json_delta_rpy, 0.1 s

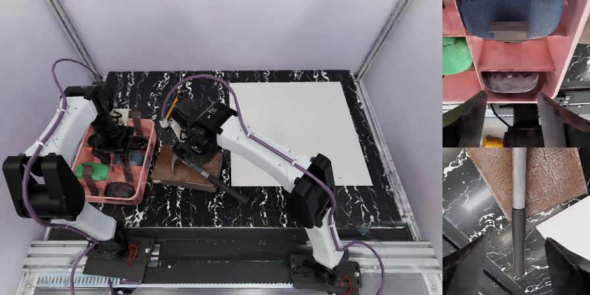R 243 73 160, 17 29 -94, 87 -49 0, 59. L 231 341 140, -2 0 -100, 3 -100 0, 52. Camera -107 -28 852, 50 7 -86, 11 -99 -1

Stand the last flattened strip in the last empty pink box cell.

{"right": {"grip": 0.69}, "left": {"position": {"x": -1.5, "y": -0.5, "z": 6.2}, "rotation": {"roll": 0.0, "pitch": -1.1, "yaw": -0.1}}}
